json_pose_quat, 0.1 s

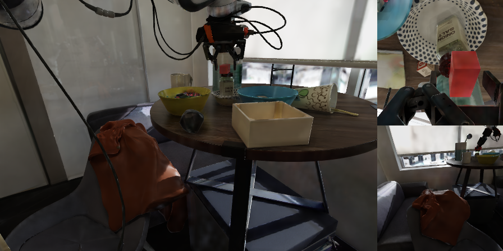R 761 -271 129, 43 12 -90, -28 96 0, 63. Camera 67 -609 209, 75 56 -36, 58 -81 -5
{"arm": {"position": [0.761, -0.271, 0.129], "rotation": [0.225, -0.141, 0.964, 0.031], "gripper": 0.063}}

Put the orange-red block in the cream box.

{"arm": {"position": [0.756, -0.270, 0.133], "rotation": [0.226, -0.140, 0.964, 0.032]}}
